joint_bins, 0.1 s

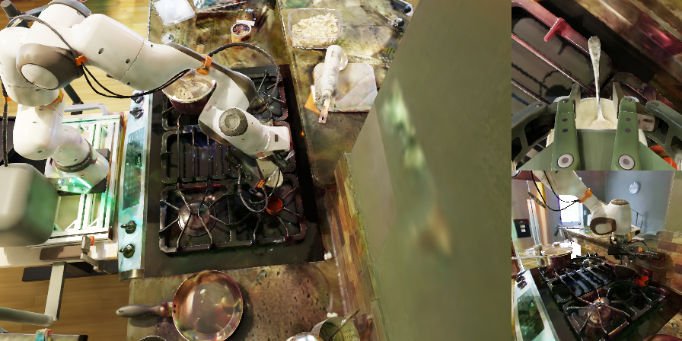R joints 2 19 -13 -116 38 151 -78, 671 -99 108, 38 17 -91, 59 -80 9, 38. Camera 568 -634 1110, 2 45 -89, 100 -8 -1

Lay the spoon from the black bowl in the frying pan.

128 128 128 128 128 128 128 110
